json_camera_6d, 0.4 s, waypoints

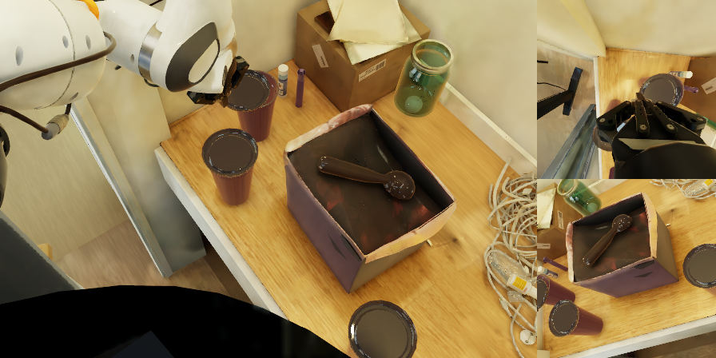R -91 -156 992, 2 36 93, 78 -59 21, 2. Camera 958, 0 -50 -87
{"arm": {"position": [-0.091, -0.156, 0.992], "rotation": [-0.631, -0.717, 0.295, 0.775, -0.594, 0.214], "gripper": 0.002}}

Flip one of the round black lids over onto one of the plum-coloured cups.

{"arm": {"position": [-0.090, -0.156, 0.993], "rotation": [-0.638, -0.712, 0.292, 0.770, -0.596, 0.227], "gripper": 0.000}}
